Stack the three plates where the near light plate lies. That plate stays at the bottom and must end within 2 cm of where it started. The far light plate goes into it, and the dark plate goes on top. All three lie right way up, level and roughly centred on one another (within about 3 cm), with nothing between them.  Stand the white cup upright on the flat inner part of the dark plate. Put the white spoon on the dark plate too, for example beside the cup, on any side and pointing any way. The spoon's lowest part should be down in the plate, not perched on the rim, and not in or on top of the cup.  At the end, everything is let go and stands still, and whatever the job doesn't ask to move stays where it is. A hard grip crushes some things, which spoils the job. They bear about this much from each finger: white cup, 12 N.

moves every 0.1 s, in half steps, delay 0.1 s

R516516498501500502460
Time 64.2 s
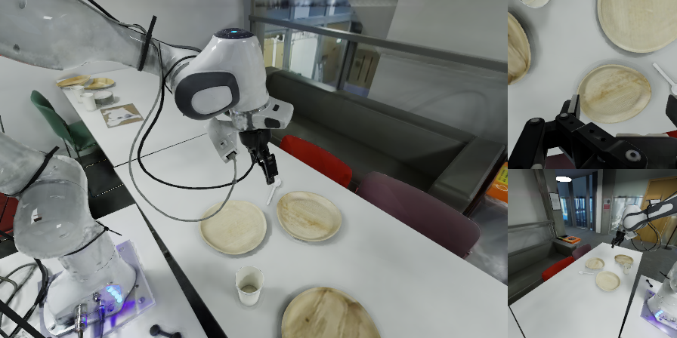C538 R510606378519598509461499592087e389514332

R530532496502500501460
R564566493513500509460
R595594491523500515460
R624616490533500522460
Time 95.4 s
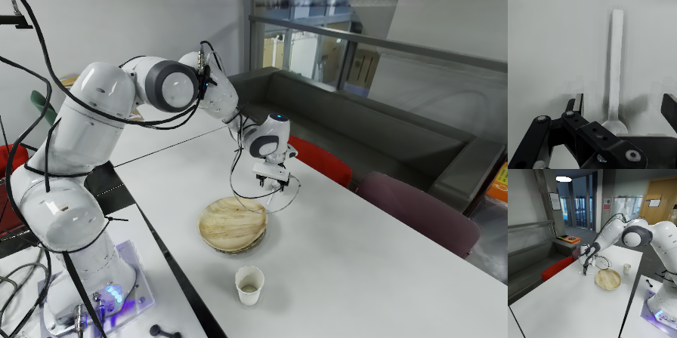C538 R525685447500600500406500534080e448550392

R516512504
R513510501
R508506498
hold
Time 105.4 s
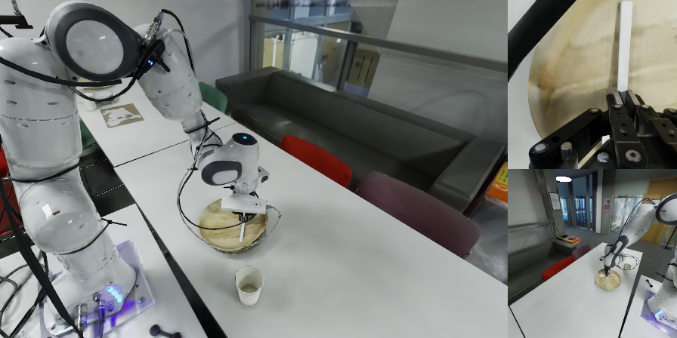C538 R496678398499600500400499509009e432523367

R500498500500500500516
R500498500500500500508
R500478500
R500458500
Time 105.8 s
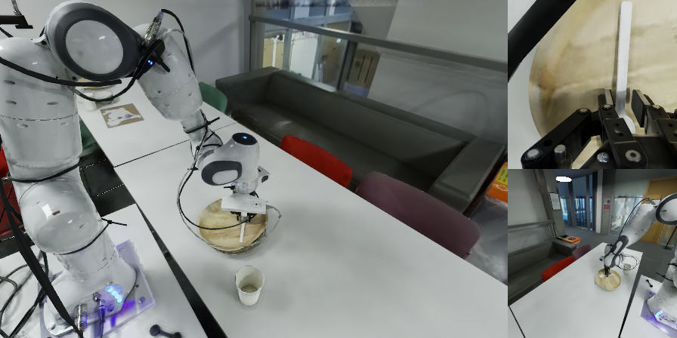C538 R496677398499600500400499509025e432523366

R500444492
R498436486
R504436445482500501540
R507438411464502503540
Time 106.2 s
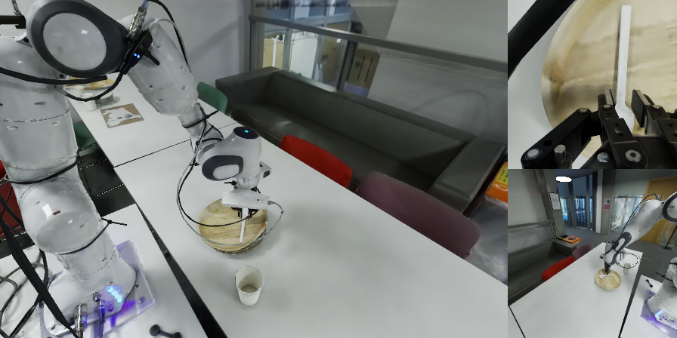C538 R497671397499600500400499509026e429520362

R513442379441504505540
R522444366425506507540
R532448363415506506540
R543454366410506505534
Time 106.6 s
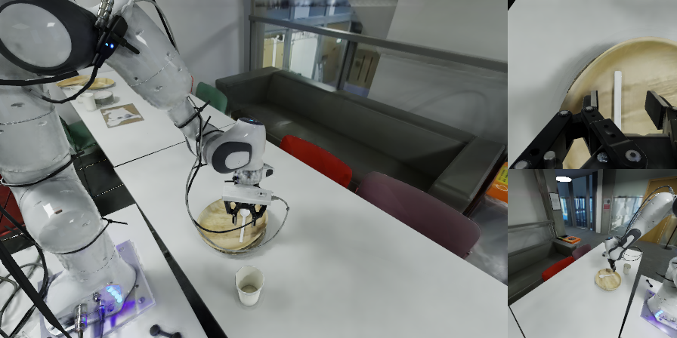C538 R496662379494596474401497511057e425517357

R547468367408506504526
R551484366408504504517
R549512390426502503509
R545532413446500500500
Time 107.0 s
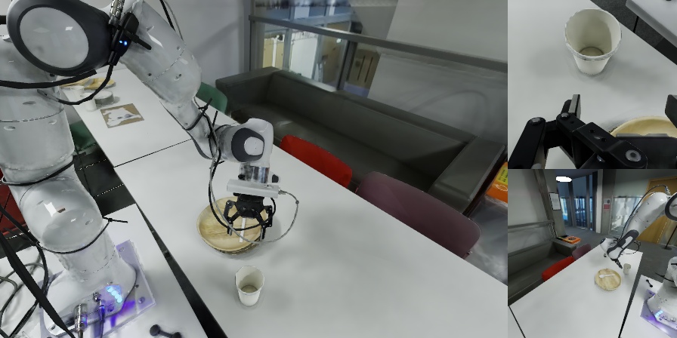C538 R498655358488577438401497515087e428520361

R540532450466500497500
R535520474478498495500
R533506491484498496500
R531498500488498495500
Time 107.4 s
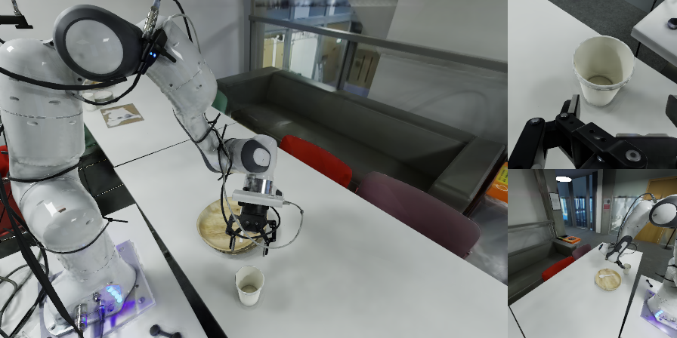C538 R500659349486567427401497516087e435525368

R527496501490498494500
R525498502490496494500
R521502501493498496500
R515504500493498498500
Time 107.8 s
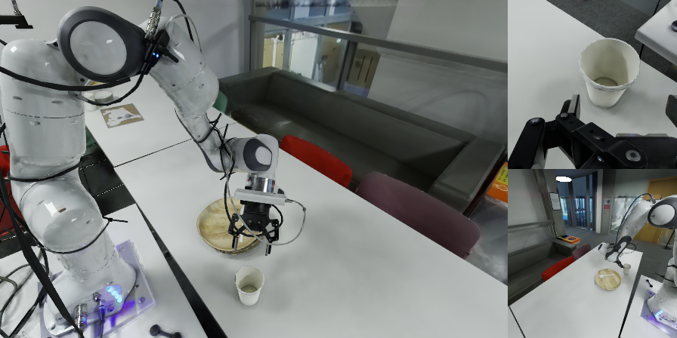C538 R502658349487566426401499515087e436525369

R508504498
R503502497
hold
hold
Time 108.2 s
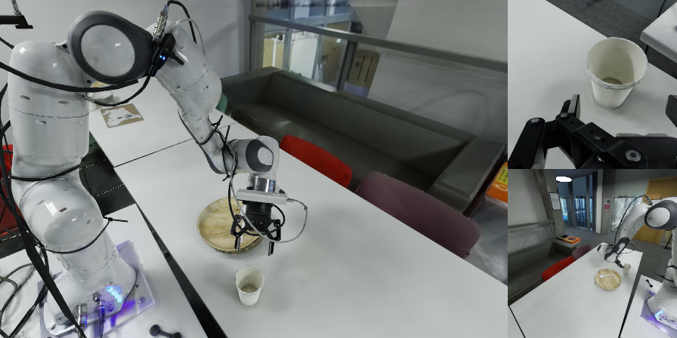C538 R503659349488563424401500515087e437527371

hold
hold
R496498501
R496498501
R496498501
R496498501
R496498501
R496498501
R496498501
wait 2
R496500499
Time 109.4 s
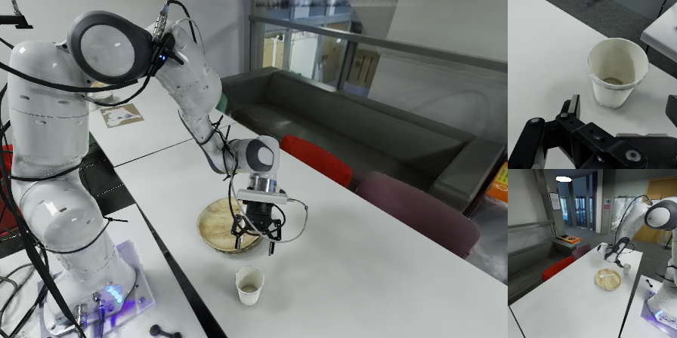C538 R504659349489564424401500515087e437527371

R496500499
hold
hold
hold
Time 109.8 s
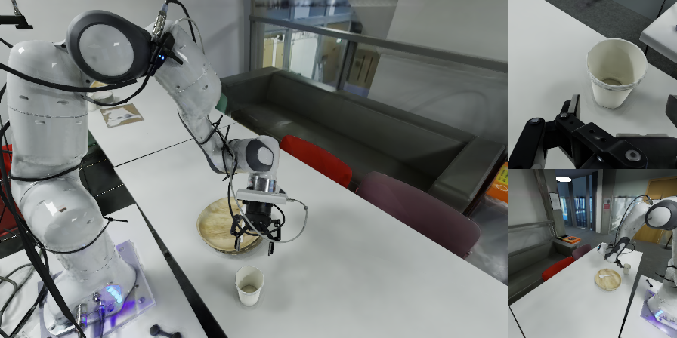C538 R503659349488564424401500515087e437527371

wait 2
R498518486
R496534470
R493560444
R496586422
R499594418
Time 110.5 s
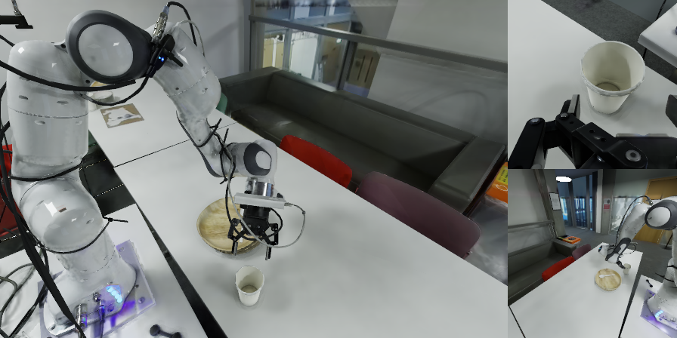C538 R501662345488563424401499514087e438527371

R500594421
R505578441
R507564457
R512544476
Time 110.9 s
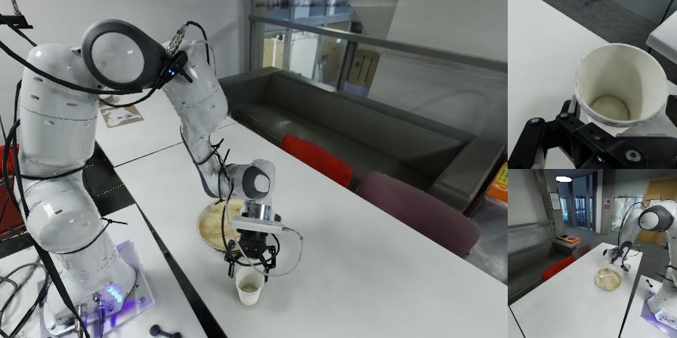C538 R499672335487563424401498515087e442530371

R513532486
R514522492503500495485
R515518494503500495485
R515516494501500496488
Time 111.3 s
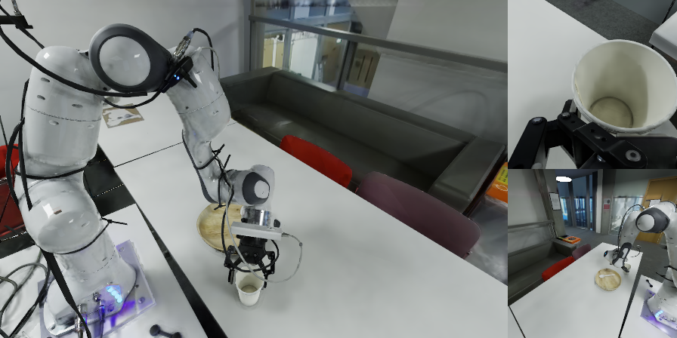C538 R499675333487563424401498515080e444532372

R512516493
R511496493
R509476494
R508450498
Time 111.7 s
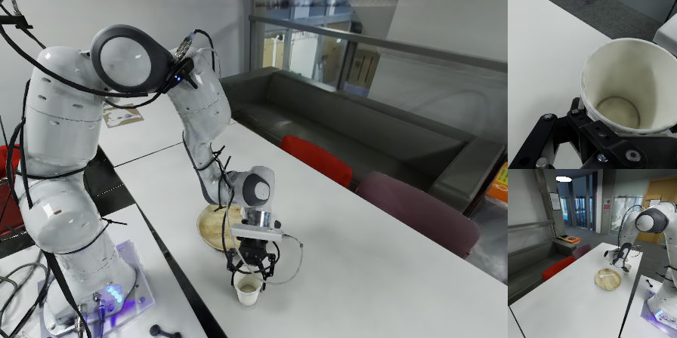C538 R500675332488564424401499514073e444532372

R505428503
R501390504
R495360503
R491362505
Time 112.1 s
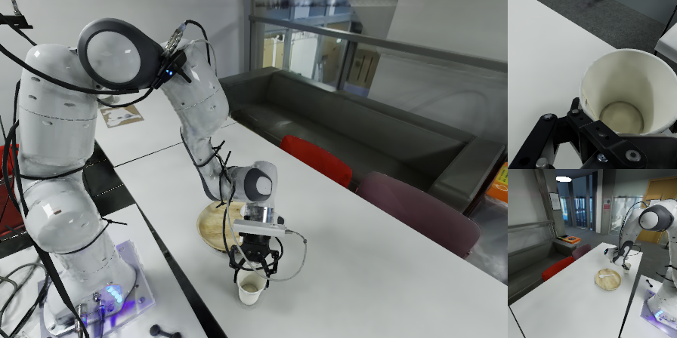C538 R502668332489563424401501515073e441529369

R485376504
R478416504
R476450502
R477474500500498506500
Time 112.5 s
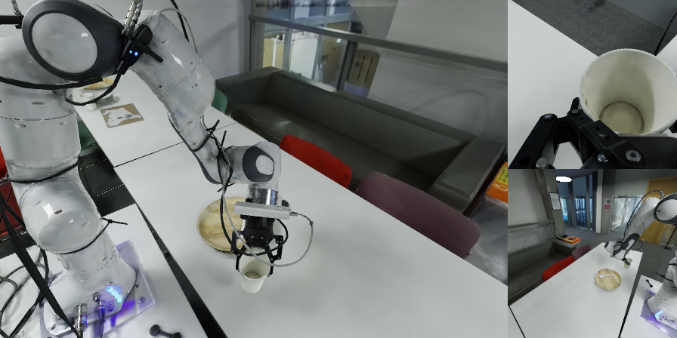C538 R503653332489565424401502516073e433521361

R479484499500498506500
R486488502
R494488502
R499492502
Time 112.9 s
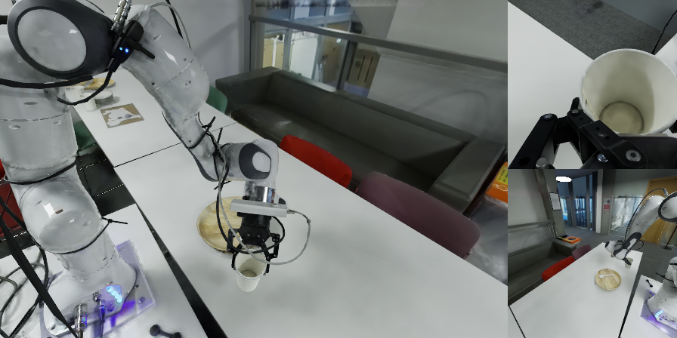C538 R501651332489564424401500515073e431520360

R500494500
hold
hold
hold
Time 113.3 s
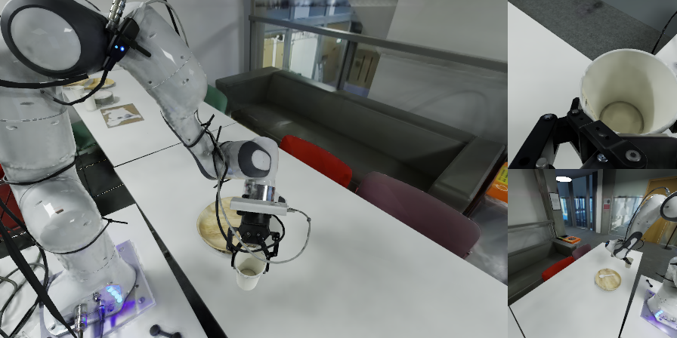C538 R501650332489564424401500514073e430519359

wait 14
R495502522
R489502542500498500500
R478502587500486500500
R468500622498474499500
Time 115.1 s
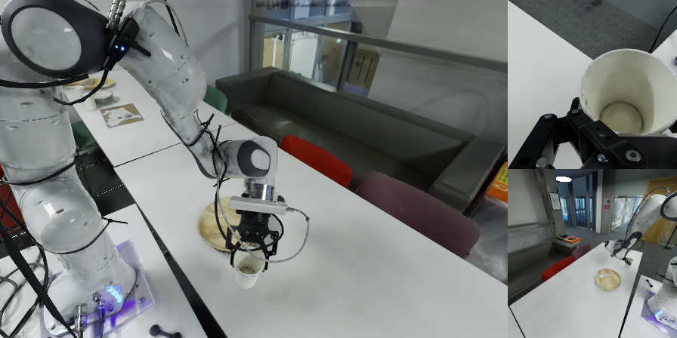C538 R500651335489565425401499514073e429519359

R457496650498466499500
R448494663497460497500
R445494666497458497500
R444494662499456496500
